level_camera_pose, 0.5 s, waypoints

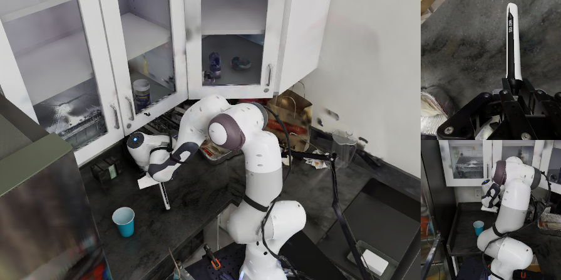R -222 1278 1185, 15 94 30, -95 22 -21, 23. Camera 1519, 0 66 75, 100 0 0
R444819546515594530405522479023

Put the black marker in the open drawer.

R477835546518598509436518425000
